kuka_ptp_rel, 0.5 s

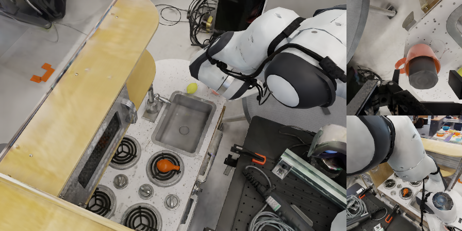R joints -20 60 -10 -100 74 180 -53, 506 -408 68, 24 -25 -94, 70 72 -1, 71. Camera 377 313 1044, 21 -45 -87, -91 -42 0

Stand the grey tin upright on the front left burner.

PTP_REL {A1 0.03, A2 0.43, A3 -0.10, A4 0.43, A5 -0.16, A6 -0.10, A7 0.23}
GRIP(71.6)
